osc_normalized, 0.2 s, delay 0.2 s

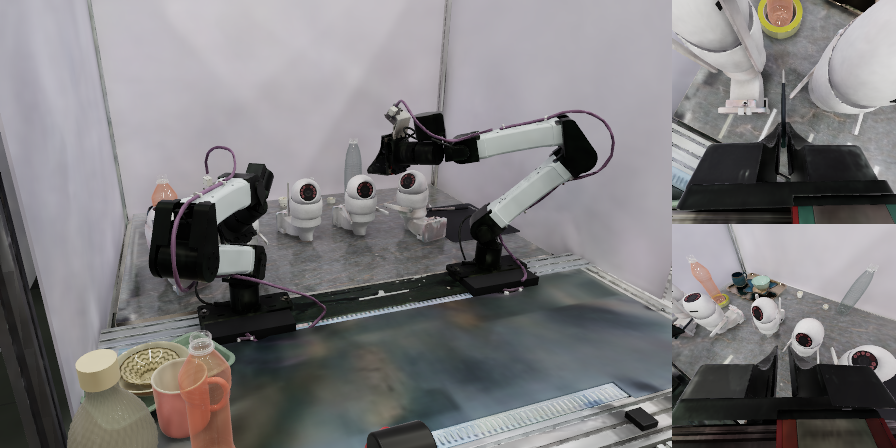R 224 -85 245, 85 49 -16, 50 -87 1, 16. L 162 321 94, 71 36 -60, 45 -89 0, 7. Camera -951 423 584, 88 -30 -37, -32 -95 0

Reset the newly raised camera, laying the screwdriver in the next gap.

[0.000, 0.000, 0.000, 0.000, 0.000, 0.000, 0.63, -0.125, -0.096, 0.040, -0.156, 0.110, 0.011, 1.00]
